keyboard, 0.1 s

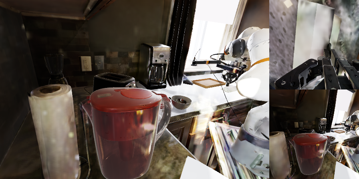R 873 360 1125, -2 100 1, -56 -2 83, 9. Camera 395, 2 37 93, 100 -4 0

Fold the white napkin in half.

> a1 f3 w1 x9
